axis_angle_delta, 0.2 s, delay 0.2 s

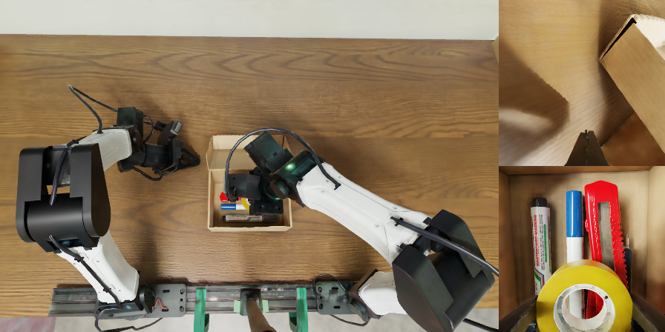R 227 -7 65, -1 33 -94, 100 0 -1, 54. L 337 144 24, 9 -78 -62, -2 -62 78, 0. Camera 60 29 788, 33 -4 -94, -1 -100 3

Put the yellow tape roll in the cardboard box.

right position: -0.2 -0.1 -0.6; rotation: -0.46 0.84 0.27 1.1; gripper: 1.3
left position: 0.0 0.0 0.0
